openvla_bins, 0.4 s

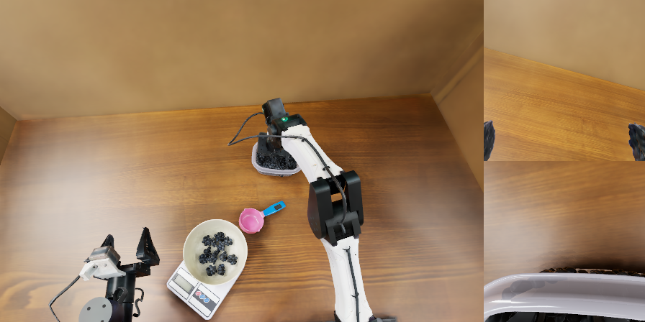R 89 -33 948, -11 21 97, 99 13 9, 20. L -269 177 667, -10 -84 54, 96 -22 -17, 88. Camera 865, -1 -47 -88

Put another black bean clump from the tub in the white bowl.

125 113 111 140 125 130 55 128 128 128 128 128 128 255
